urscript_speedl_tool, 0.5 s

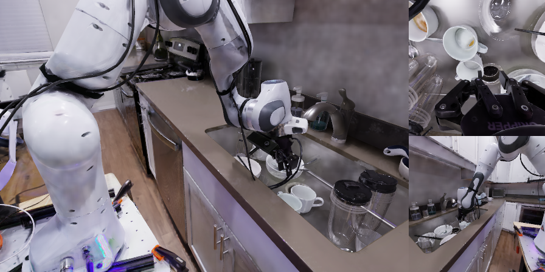R 292 519 716, 23 97 -1, -38 10 92, 41. Camera 471, -1 46 89, 100 2 0

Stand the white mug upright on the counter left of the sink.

speedl(in_tool([-0.007, 0.001, 0.017, 0.01, -0.02, 0.01]), a=5)
rq_move(138)
